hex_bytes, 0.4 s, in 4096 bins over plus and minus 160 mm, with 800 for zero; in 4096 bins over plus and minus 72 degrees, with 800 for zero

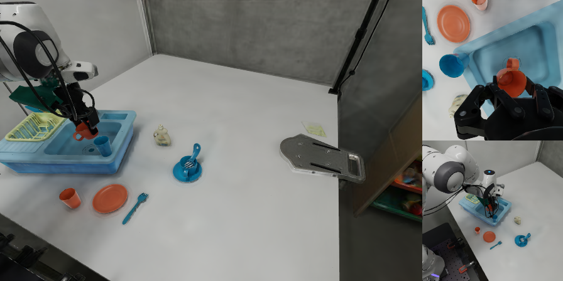R -395 430 522, 2 100 2, -92 1 40, 59. Camera 564, 0 67 74, 100 -1 0

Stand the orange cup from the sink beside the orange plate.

B8A5A95EE7FC806800C8F
